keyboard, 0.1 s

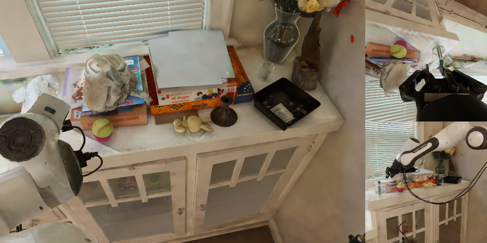R -369 602 449, -35 73 59, -89 -7 -44, 40. Camera 757, 0 78 63, 100 0 0

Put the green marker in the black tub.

> a4 s1 q1
